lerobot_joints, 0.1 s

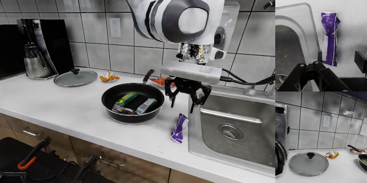R joints -23 15 -17 -127 8 142 -39, 425 -351 95, 1 0 -100, 15 99 0, 60. Camera 9 -335 362, 83 30 -47, 34 -94 1
{"j1.pos": -22.6, "j2.pos": 15.1, "j3.pos": -17.1, "j4.pos": -127.2, "j5.pos": 8.0, "j6.pos": 141.7, "j7.pos": -39.1, "grip.pos": 69}

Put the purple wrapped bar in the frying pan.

{"j1.pos": -22.8, "j2.pos": 16.2, "j3.pos": -17.2, "j4.pos": -126.2, "j5.pos": 8.0, "j6.pos": 141.2, "j7.pos": -39.4, "grip.pos": 68}
